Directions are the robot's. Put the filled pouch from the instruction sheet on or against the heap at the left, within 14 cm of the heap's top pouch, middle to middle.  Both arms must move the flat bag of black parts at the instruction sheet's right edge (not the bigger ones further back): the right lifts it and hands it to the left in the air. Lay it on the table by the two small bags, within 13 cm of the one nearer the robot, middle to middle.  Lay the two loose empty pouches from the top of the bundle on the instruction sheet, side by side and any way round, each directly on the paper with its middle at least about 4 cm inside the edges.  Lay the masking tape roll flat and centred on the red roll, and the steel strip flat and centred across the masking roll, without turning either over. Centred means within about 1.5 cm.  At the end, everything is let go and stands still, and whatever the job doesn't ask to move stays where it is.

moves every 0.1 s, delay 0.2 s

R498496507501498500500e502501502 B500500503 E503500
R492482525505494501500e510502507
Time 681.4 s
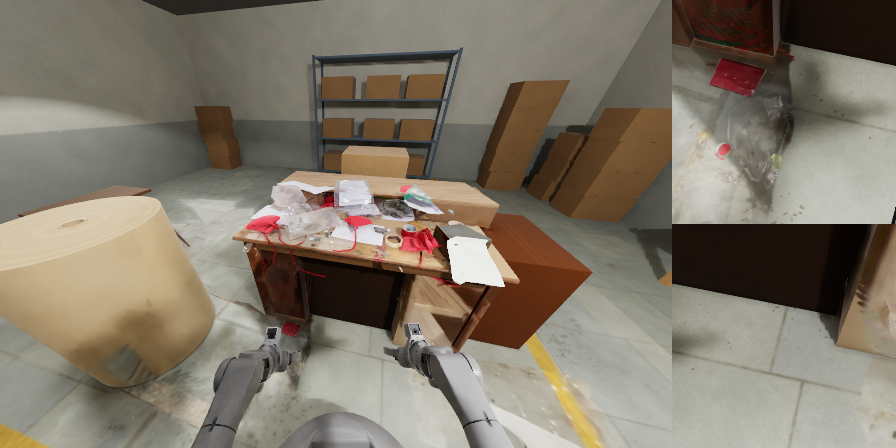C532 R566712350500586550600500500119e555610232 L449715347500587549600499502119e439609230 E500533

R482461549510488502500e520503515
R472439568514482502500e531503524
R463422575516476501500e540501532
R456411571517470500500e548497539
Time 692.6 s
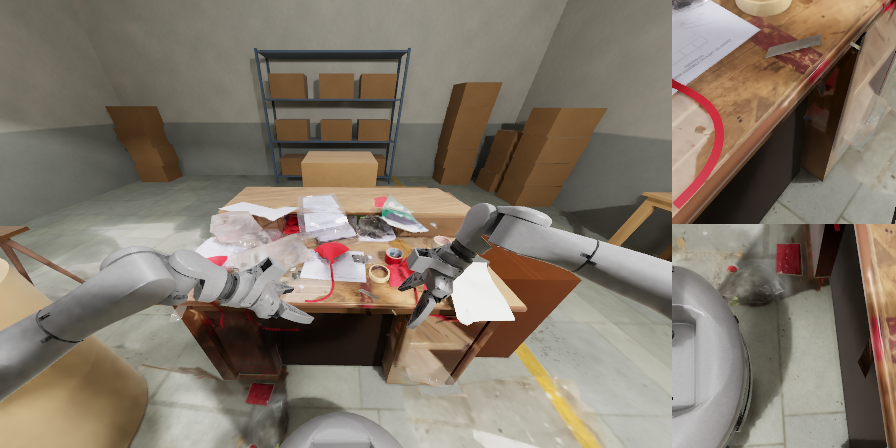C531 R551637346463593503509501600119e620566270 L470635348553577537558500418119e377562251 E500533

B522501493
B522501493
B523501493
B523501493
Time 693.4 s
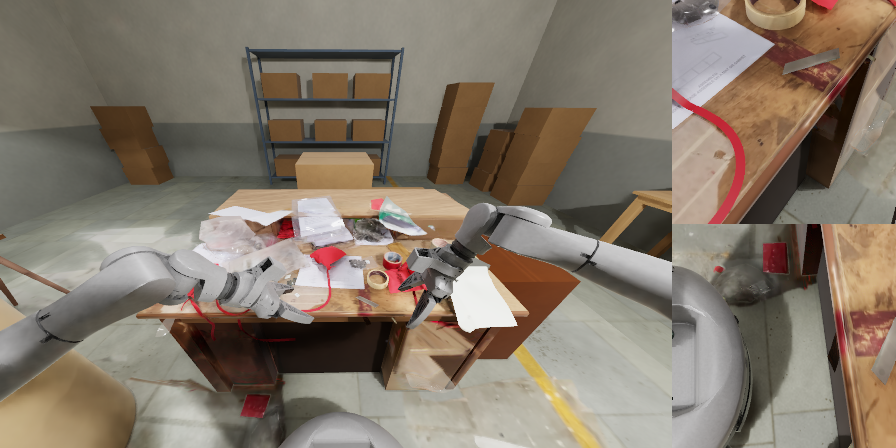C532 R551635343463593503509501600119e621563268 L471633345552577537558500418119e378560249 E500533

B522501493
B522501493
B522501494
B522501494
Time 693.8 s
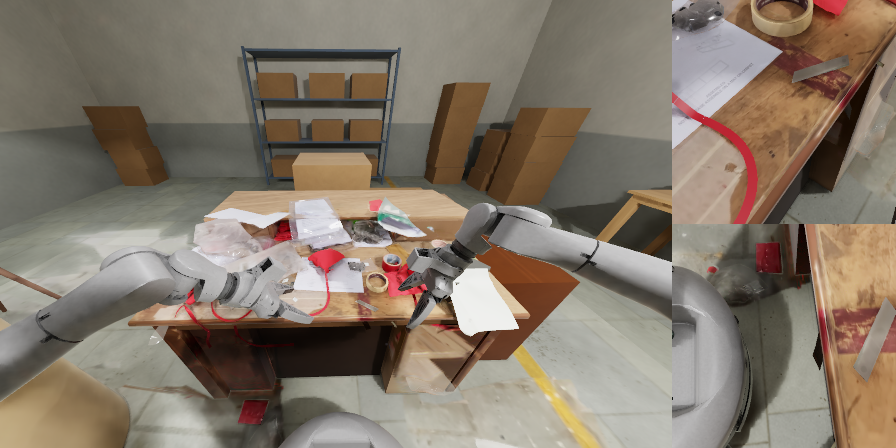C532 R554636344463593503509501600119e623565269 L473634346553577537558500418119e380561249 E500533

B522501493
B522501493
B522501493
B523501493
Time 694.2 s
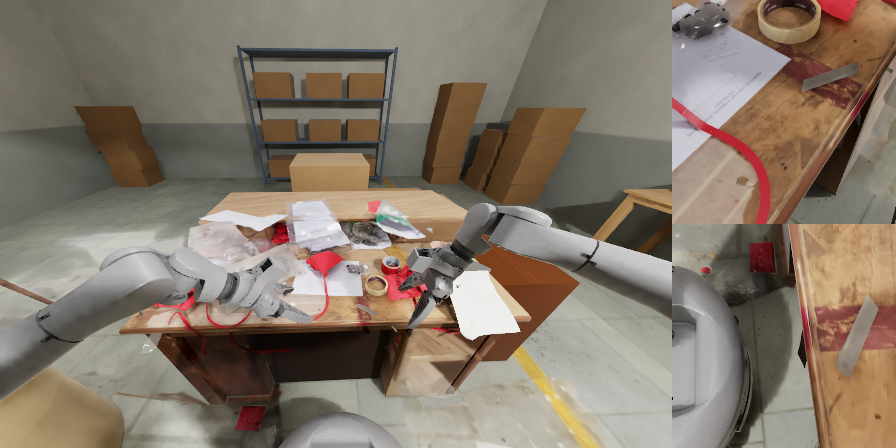C532 R554636345463593503509501600119e624564270 L474634347552577537558500418119e381561250 E500533

B523502493
B523502493
B522502493
B522501493
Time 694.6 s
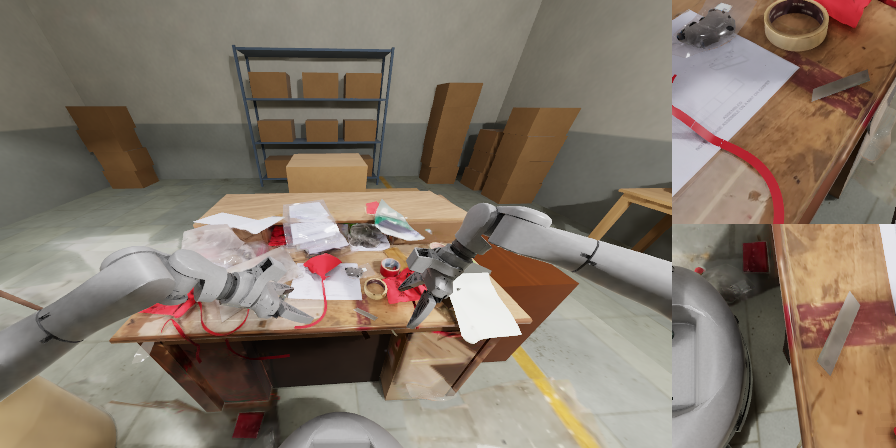C532 R555637345463593503508501600119e625566270 L474635346552577537558500419119e382562249 E500533

B522501494
B522501494
B522501493
B522501493
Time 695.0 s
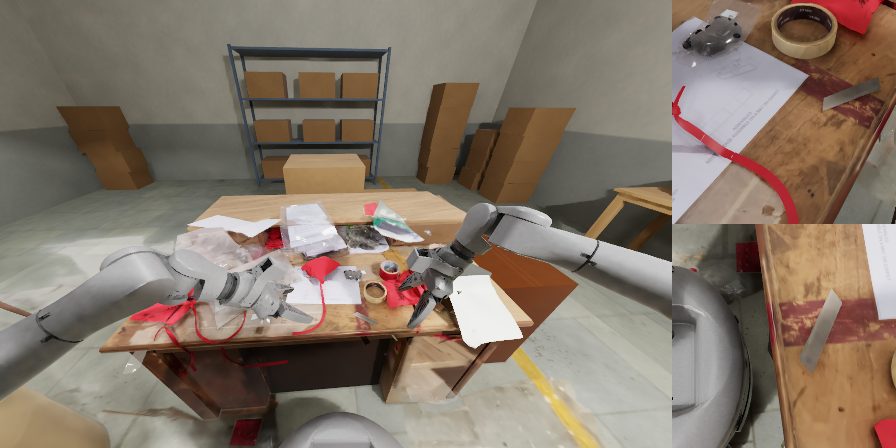C531 R551634346463593503509501600119e621563270 L471632348553577537557500418119e377559252 E500533

B522501493
B523502493
B523502493
B523502493
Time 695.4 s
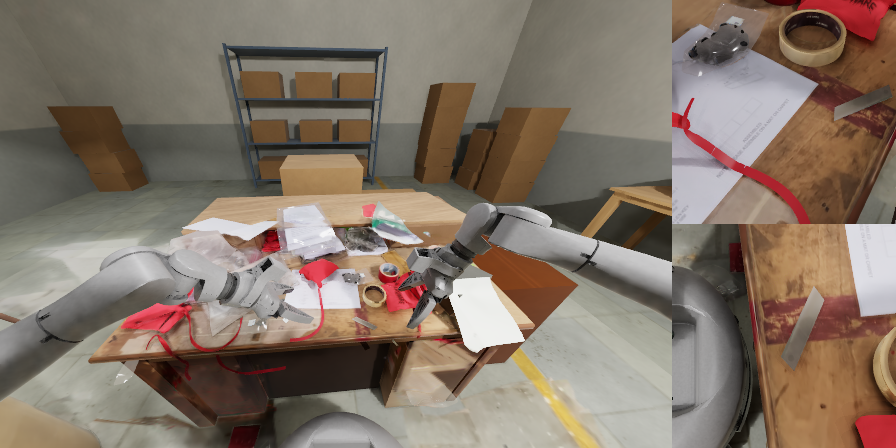C531 R554634347463593503509501600119e623563271 L473632349552577537558500418119e380559252 E500533

B523502493
B522501494
B522501494
B522501493
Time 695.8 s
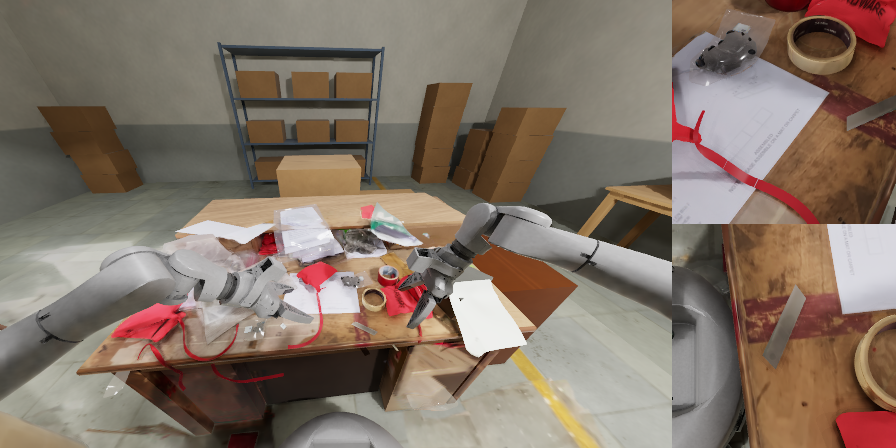C532 R558639349463593503508501600119e628568274 L477638350552577537558500419119e385565253 E500533

B522501493
B522501493
B522502493
B522502493
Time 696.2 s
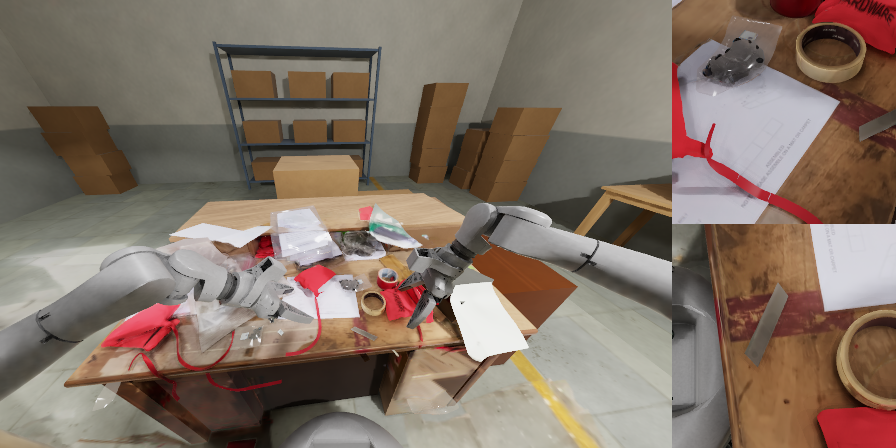C532 R549637344463593503508501600119e619566269 L469635346552577537558500419119e376562248 E500533

B523502493
B523502493
B523501493
B523501494
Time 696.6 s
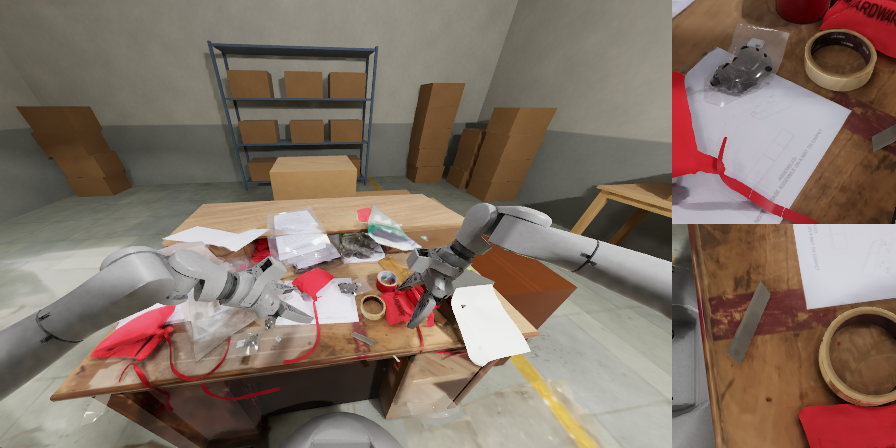C531 R555637345463593503508501600119e625566270 L475635347552577537558500419119e382562250 E500533

B522501494
B522501493
B522502493
B522502493
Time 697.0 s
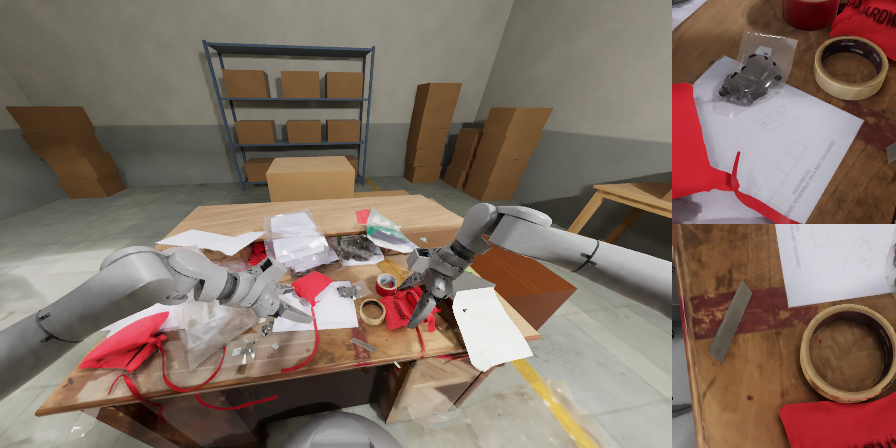C532 R556641347463593502508501600119e626570273 L475639348552577537559500419119e384567250 E500533

B522502493
B522501494
B522501493
B523501493
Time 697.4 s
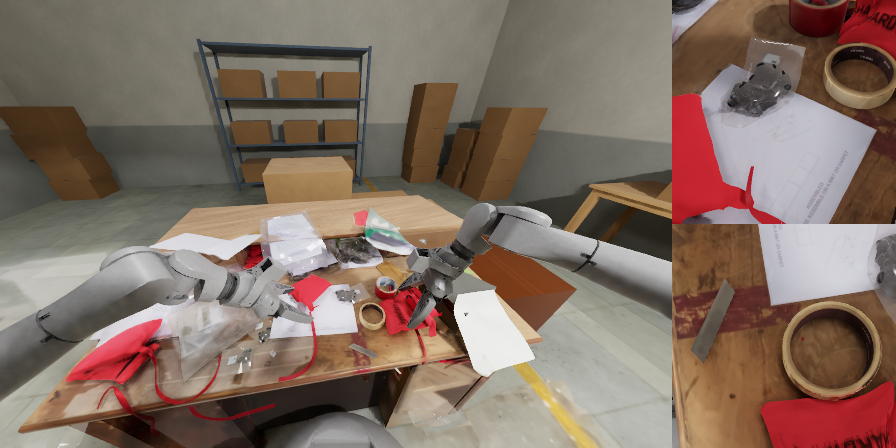C532 R552634346463593503508501600119e622563271 L472632348552577537558500419119e379559251 E500533

B518501495
B513501497
B508500499
hold
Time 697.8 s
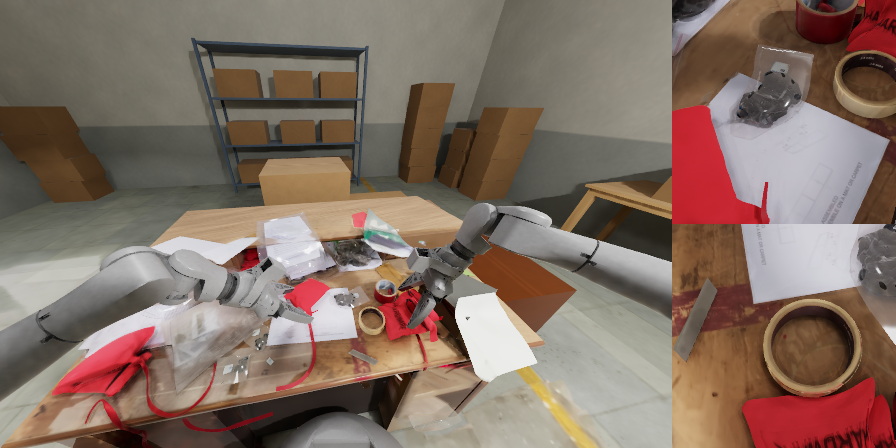C531 R553636345463593502508501600119e624565270 L473634346552577537559500419119e381561248 E500533

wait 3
L501500500e500500501
L504500503499500499500e501501505
L509499506e502501512
L512497512499500498500e503500518
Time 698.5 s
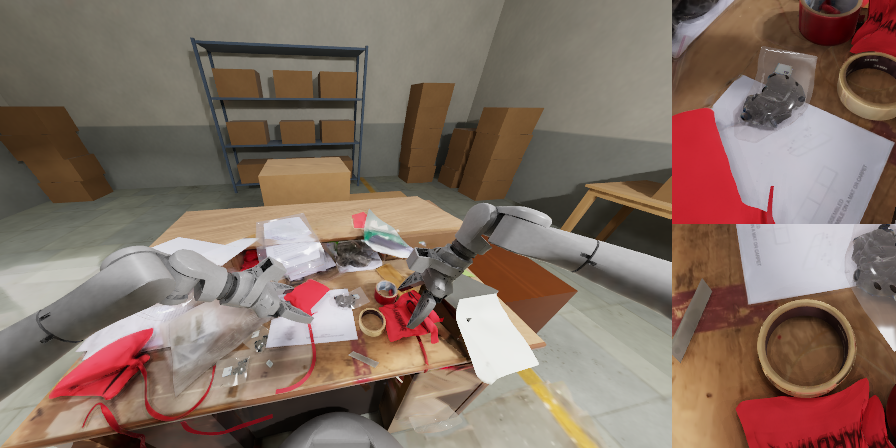C531 R553636344463593502508501600119e624565270 L473634346552577537558499419119e381561249 E500533

L515495516499500497500e503498523
L516494520499500498500e504496528
L517492523499501499500e505493533
L514490526e506489535
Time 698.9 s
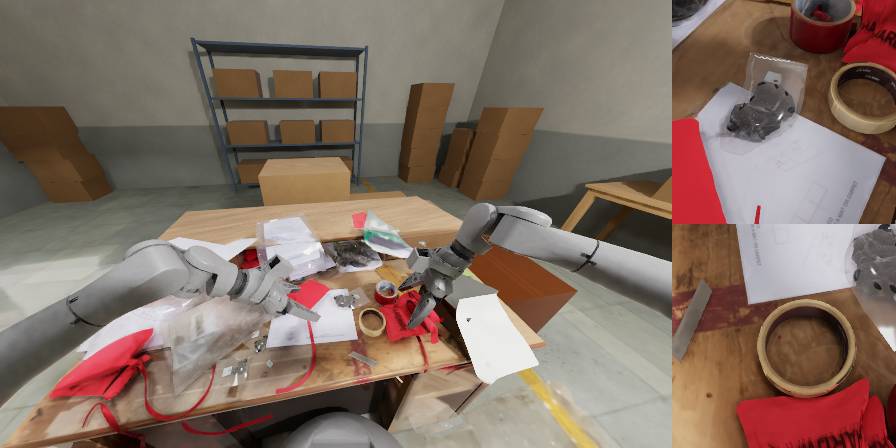C531 R553636344463593502508501600119e624565270 L479635348555577534558494419119e382561256 E500533

L511489528500500501500e506485535
L508489528499499502500e507481537
L503487531499498503500e507477536
L497487532500498504500e507474533
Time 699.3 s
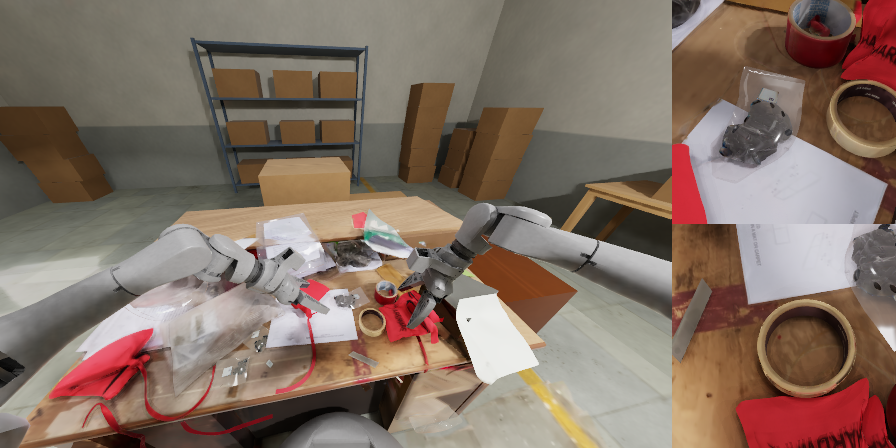C531 R553636344463593502508501600119e624565270 L485636354555578529557491418119e385557269 E500533

L492486532500498505500e507471530
L487485531500497506500e507469527
L483484531501496506500e506468522
L481484528501495506500e506469518
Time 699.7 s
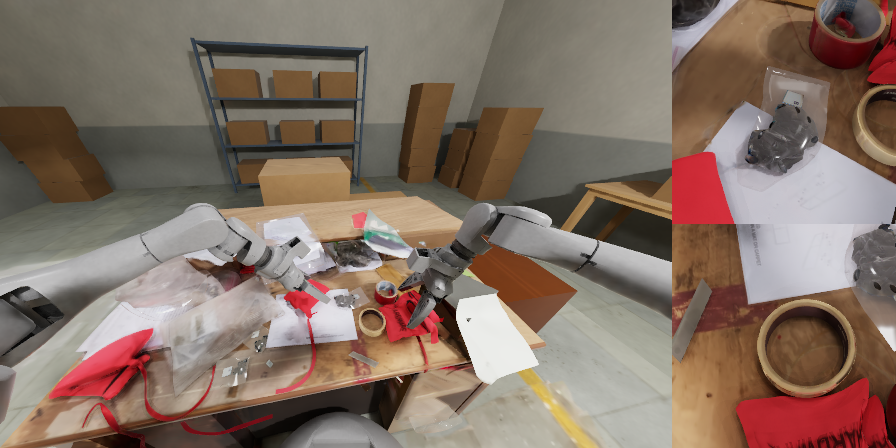C531 R553636344463593502508501600119e624565270 L484635363549583527559491420119e387547282 E500533

L479483527501495506500e505471514
L479484524501496505500e504474511
L482486520501496504500e503479508
L486488515501497503500e502484505
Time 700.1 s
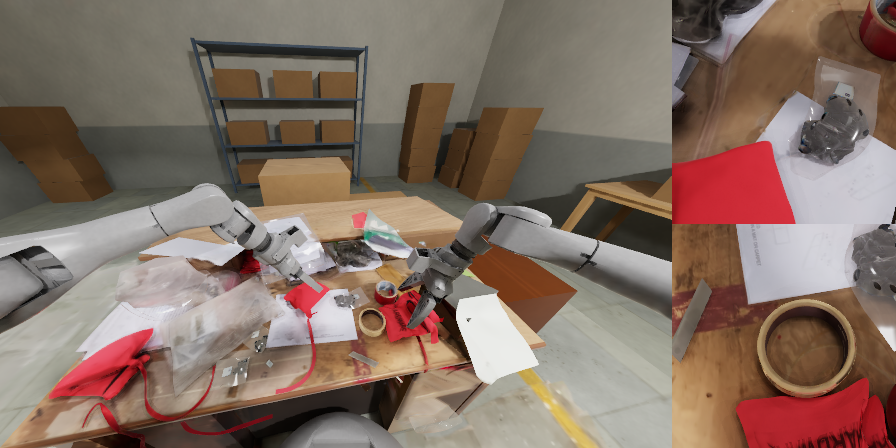C531 R553636344463593502508501600119e624565270 L476632371540587528565495424119e389537289 E500533

L491492510501498502500e501490503
L497495504e501495501
L500498501
hold
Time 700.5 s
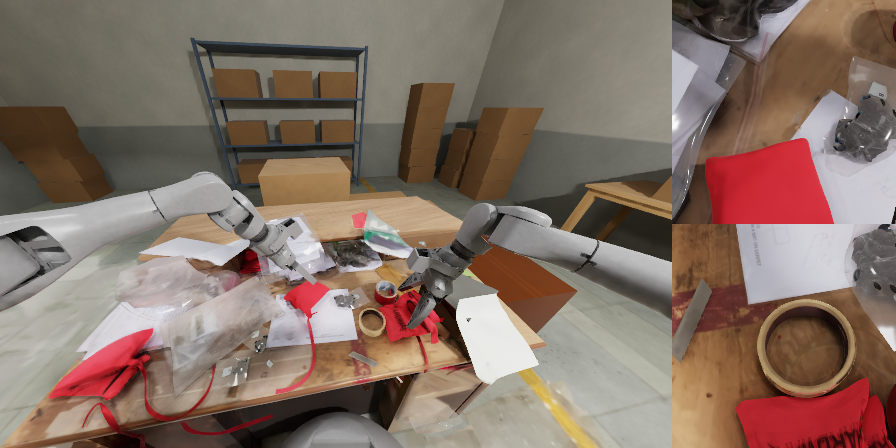C531 R553636344463593502508501600119e624565270 L471629375536588530567498426119e390531291 E500533

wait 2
L504506500498500500500e504500506
L512521499494498501500e517499521
L519535498490497504500e532496536
L516539504489496508500e546491545
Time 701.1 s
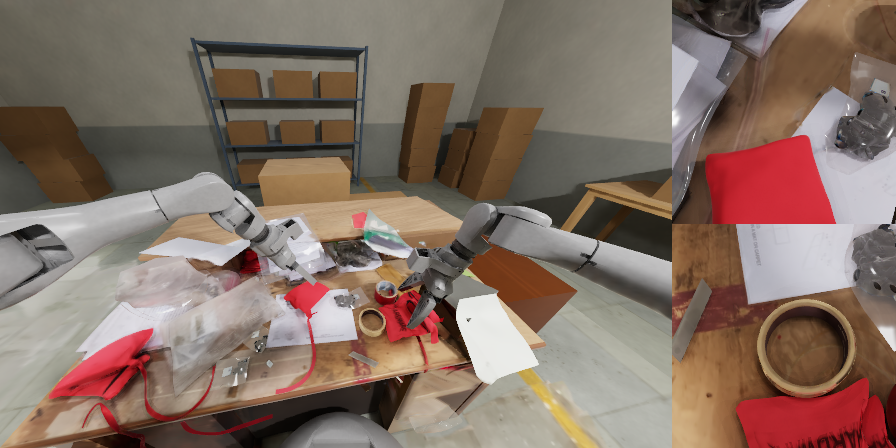C531 R553636344463593502508501600119e624565270 L471630375535589529568497426119e391531292 E500533

L505534511492495512500e553486543
L494523516496495514500e549483534
L493509517499497510500e534487521
L499499513501499504500e516493509
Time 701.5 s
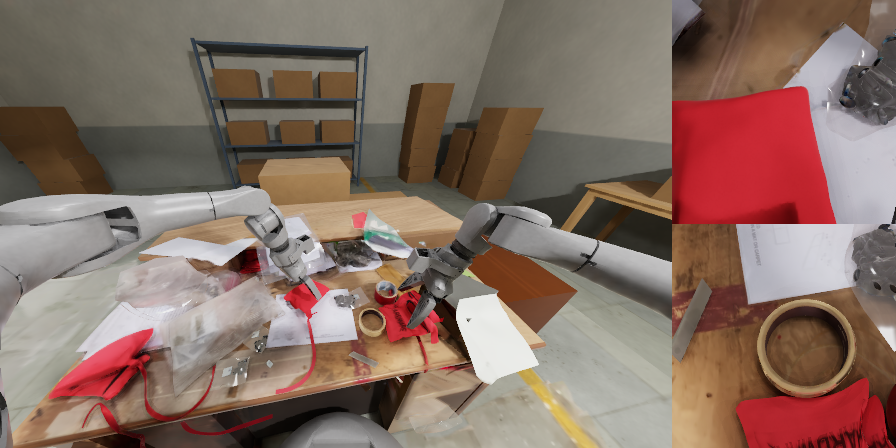C531 R553636344463593502508501600119e624565270 L472649373520597515574495433119e407528308 E500533

L502498505
L502499501
L502499501
hold
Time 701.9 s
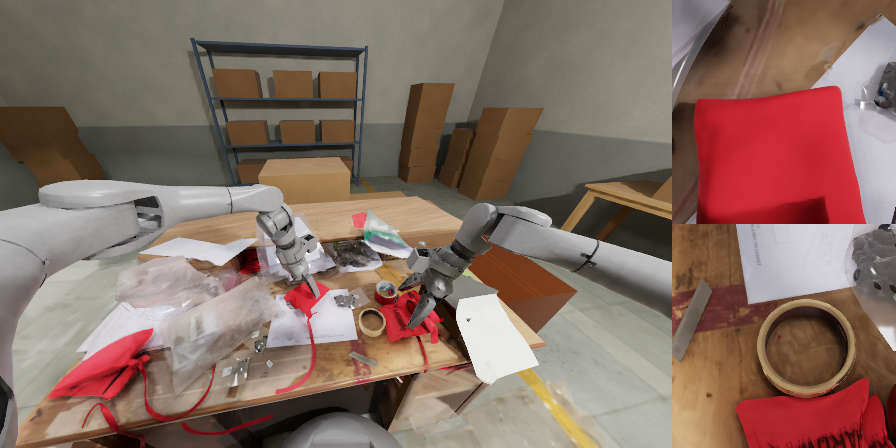C531 R553636344463593502508501600119e624565270 L471650376514598515575499434119e415525312 E500533

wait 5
L502516504500498500500e506509503
L506545510500495500500e519526509
L505555509500494500500e523531510
L504534501499497500500e514519505
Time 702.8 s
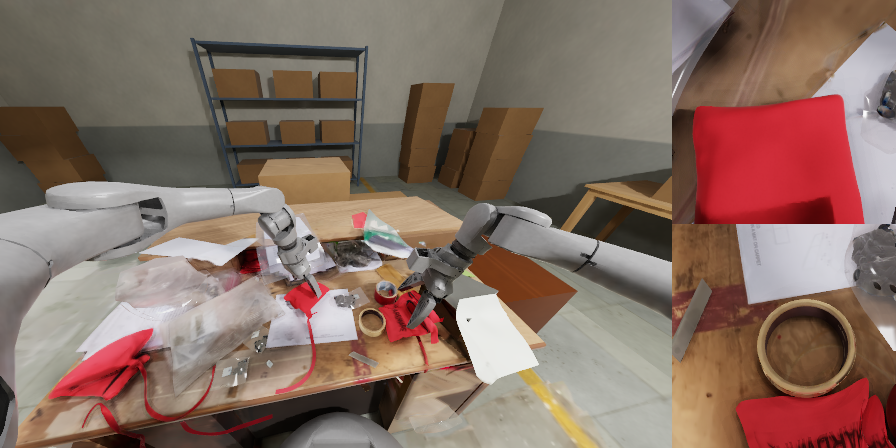C531 R553636344463593502508501600119e624565270 L472652378514598515576499435119e416526313 E500533

L502510500
L500502500
hold
L499501499
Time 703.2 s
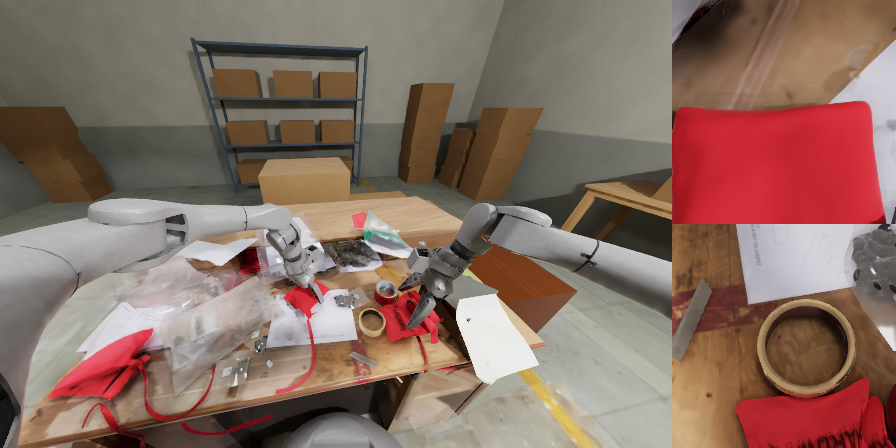C531 R553636344463593502508501600119e624565270 L473665380513598516580499439119e422533315 E500533

L499501499
L499501499
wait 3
R500500500500500500493 L500500500500500500493
R500500500500500500493 L500500500500500500493
R500500500500500500486 L500500500500500500486
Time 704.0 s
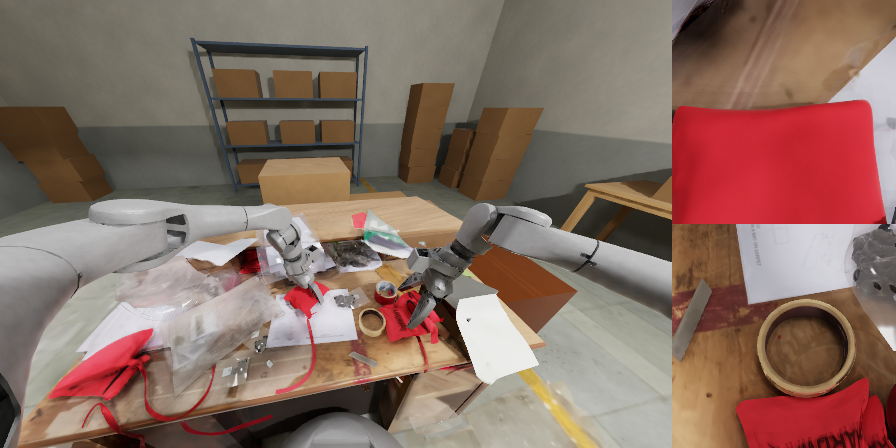C531 R553636344463593502508501600117e624565270 L473665380513598516579499439118e422534315 E500533

R500500500500500500486 L500500500500500500486
R500500500500500500490 L500500500500500500486
L500500500500500500493
L500500500500500500493
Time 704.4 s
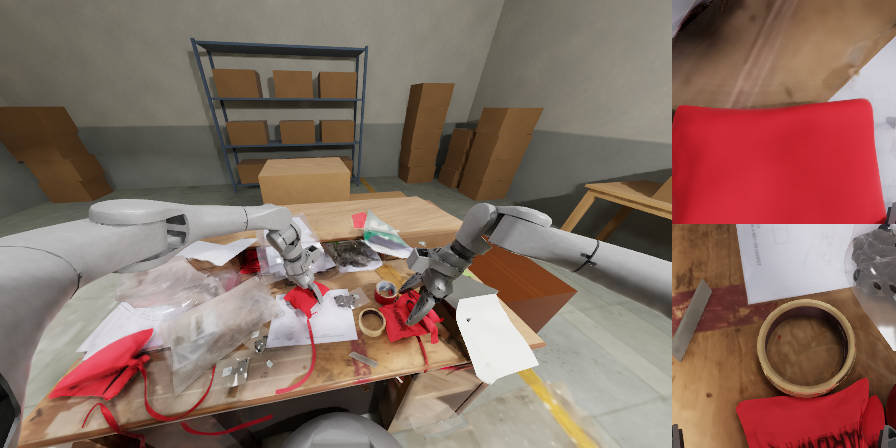C531 R553636344463593502508501600098e624565270 L473666380513598516579499439112e422534315 E500533

L500500500500500500493
hold
hold
hold
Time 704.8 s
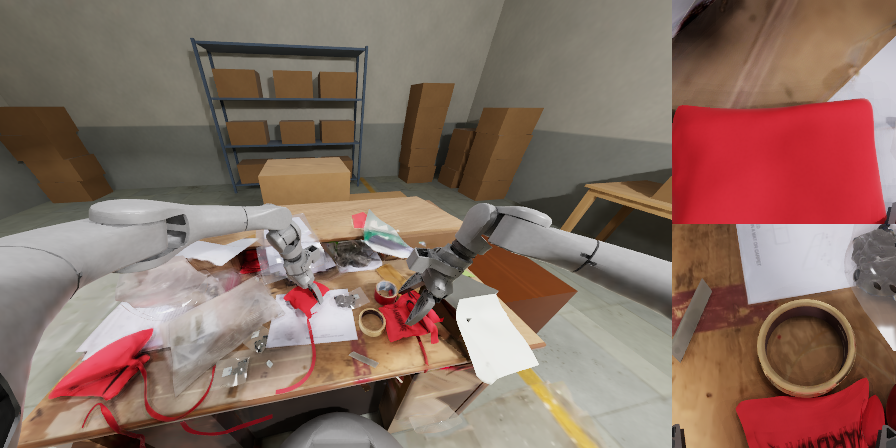C531 R553636344463593502508501600097e624565270 L473666380513598516579499439112e421533315 E500533

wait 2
L499478501e494489498
L499437500e485468494
L499425500e483462492
L497455503e490477495
L497486502
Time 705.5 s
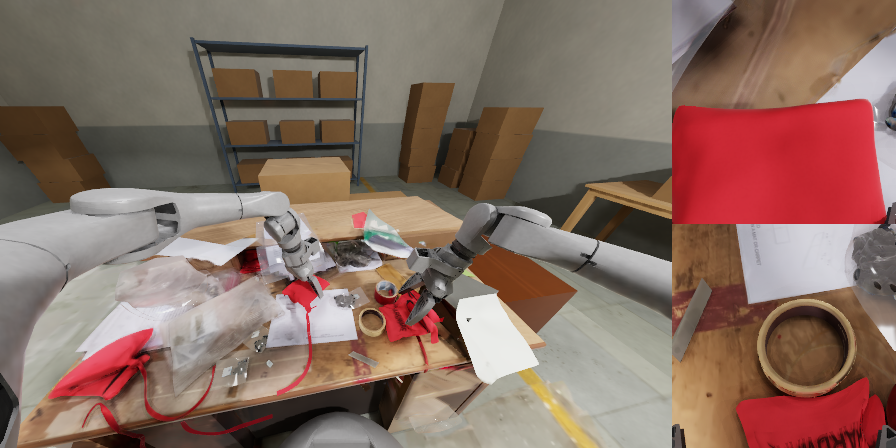C531 R552635347463593502506501600097e623564274 L472651380513598515580498440112e418527315 E500533

L499498501
hold
hold
hold
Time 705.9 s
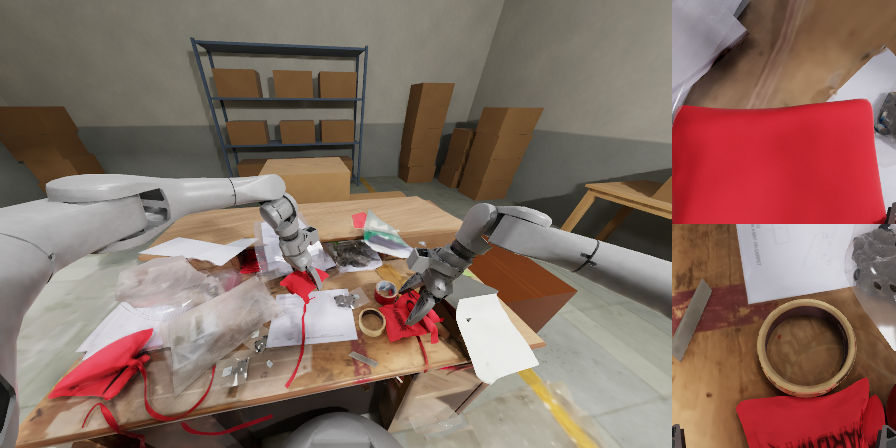C531 R552635347463593502506501600097e623564274 L471644381513598516580499440112e416522314 E500533

hold
hold
hold
hold
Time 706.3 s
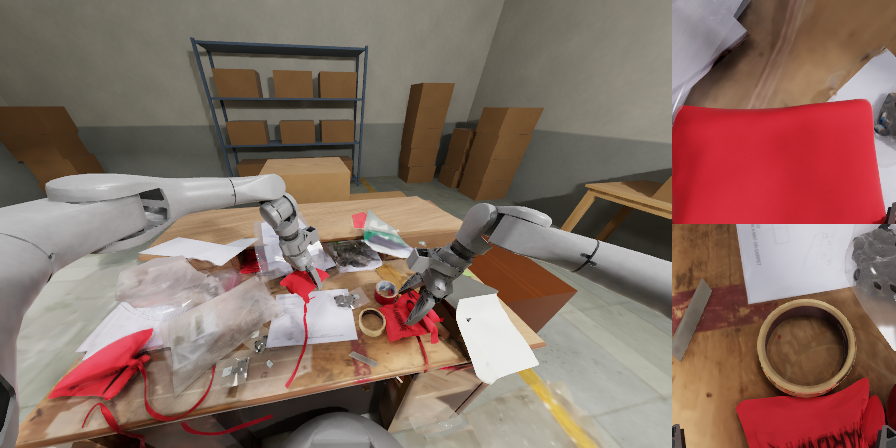C531 R552635347463593502506501600097e623564274 L471643381513598516580499440112e415522314 E500533

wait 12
L497499497500498499490e494502497
L488498491499495498490e480506490
L474497484499490496490e464510480
L457496474498487496490e451513468
L441492470499484497490e445512456
L429490465499483500490e447509448
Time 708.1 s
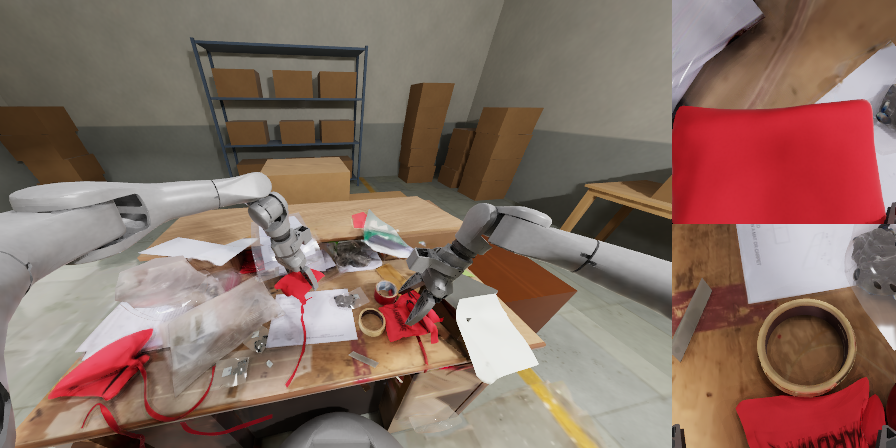C531 R552635347463593502506501600097e623564274 L465641377516597517585495448112e406524308 E500533

L423488462499484503490e454504445
L426488462499487506490e464499447
L439490466499490506490e475496456
L461494476499494504490e485496471
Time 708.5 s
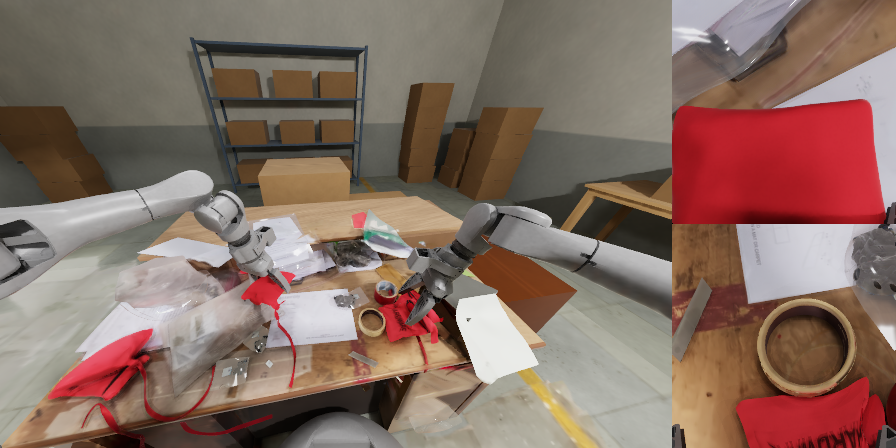C531 R552635347463593502506501600097e623564274 L440634364512597520595495468112e388526289 E500533

L482499488500498502490e494498487
L495501496
hold
hold
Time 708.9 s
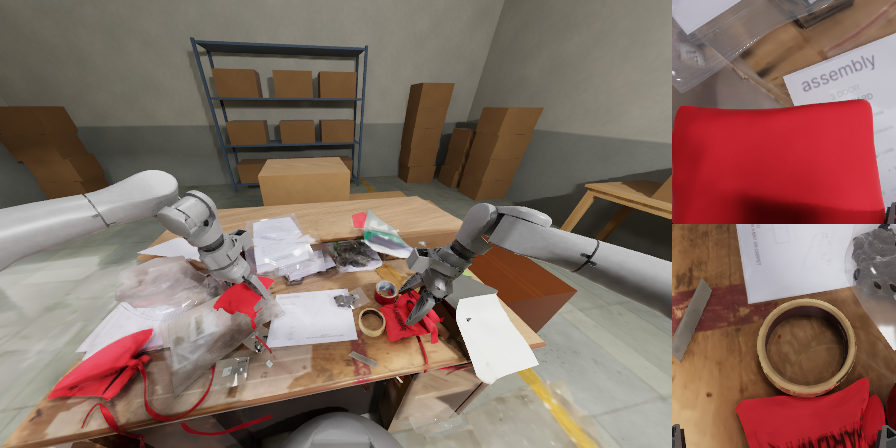C531 R552635347463593502506501600097e623564274 L427632356506598519597499475111e382525278 E500533

hold
Le501501501
L501501501e500502501
L502503499500499499490e500504500
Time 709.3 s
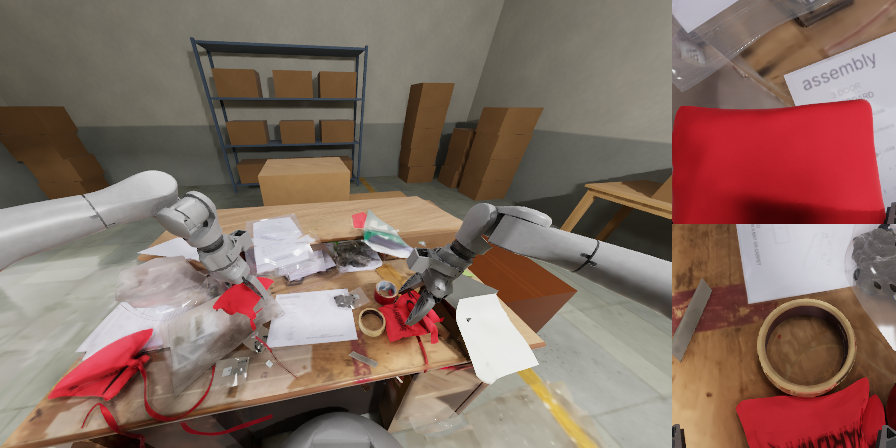C531 R552635347463593502506501600097e623564274 L427632356506598520597499475111e382525277 E500533

L504504498e500507499
L504506496499499498490e499509498
L505509493498499497490e499511497
L505510491498499497490e499513495
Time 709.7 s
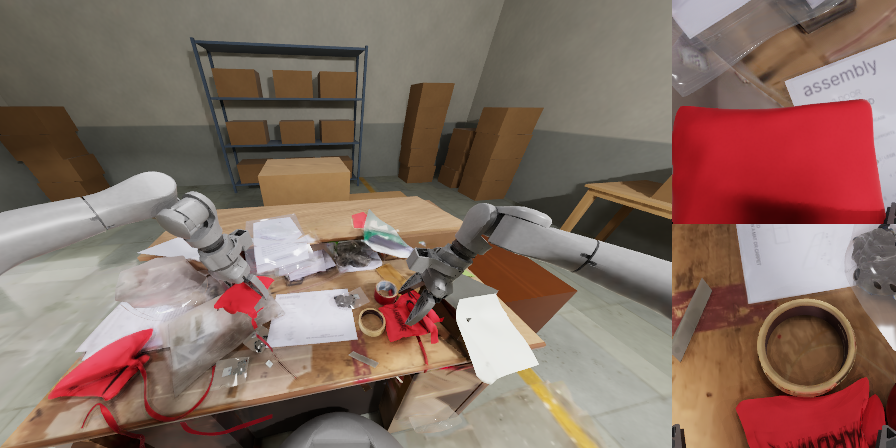C531 R552635347463593502506501600097e623564274 L427632357507598521597499476111e382527277 E500533

L506512488498499497490e498514493
L504514486498498497490e498515492
L503514485497498496490e498516490
L501515484497497496490e497516488
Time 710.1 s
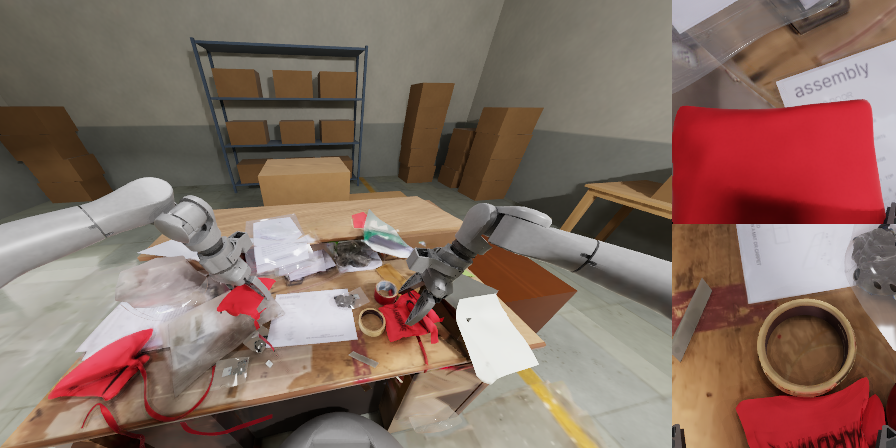C531 R552635347463593502506501600097e623564274 L429633357510597522597495478111e381531275 E500533

L499516482497496497490e497516486
L497516480497496497490e497516483
L495515479497496497490e496515481
L492516476497495497490e496514479
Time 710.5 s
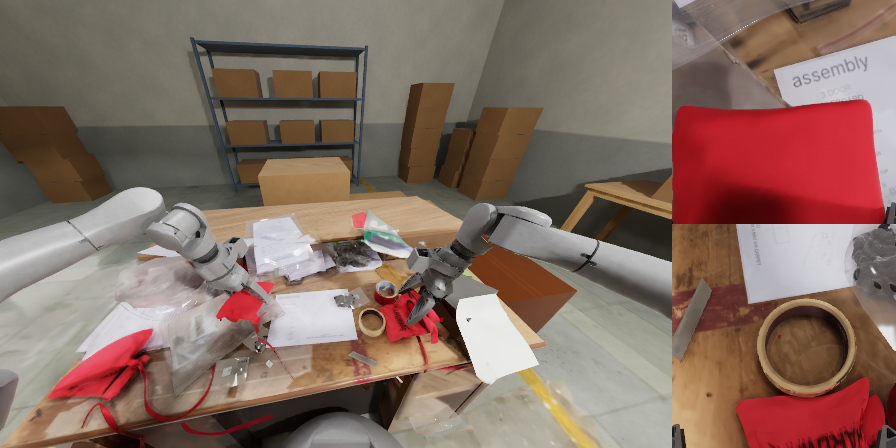C531 R552635347463593502506501600097e623564274 L428636353513597522598490483111e380537269 E500533

L489515475496495497490e496513477
L486516472496495498490e497511477
L482513474497494499490e496508475
L480514471496494499490e497505474
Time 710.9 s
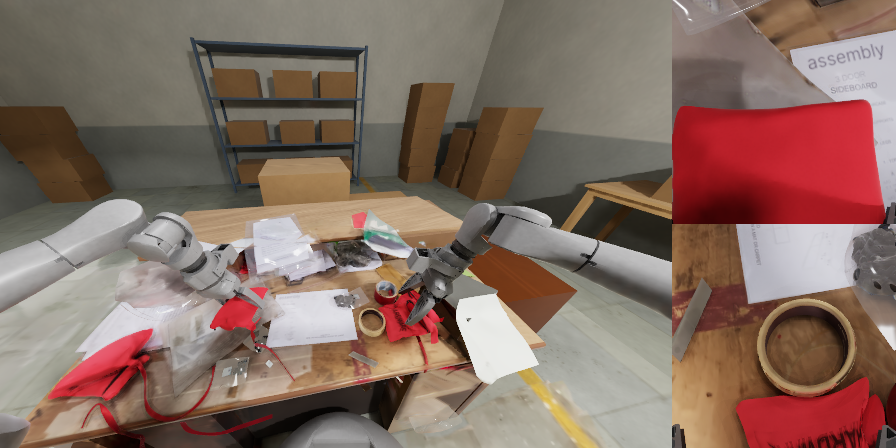C531 R552635347463593502506501600097e623564274 L424638348515596523599487490111e379541261 E500533

L479512471496494500490e497503475
L477509470496494500490e497501474
L475507470496494501490e497498474
L474506469496494501490e498496474
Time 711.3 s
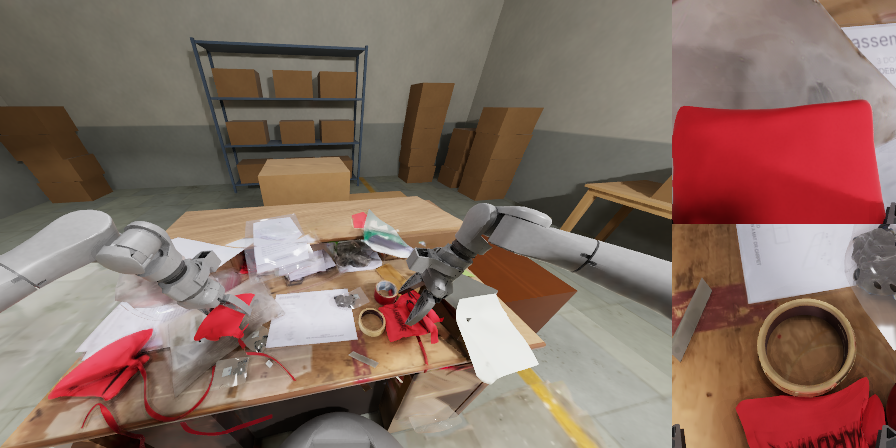C531 R552635347463593502506501600097e623564274 L415639342513596524599486499111e378542251 E500533

L473504471497495502490e498494475
L473504470496495502490e498492477
L474502472496495503490e499490479
L474499474497496503490e499489481
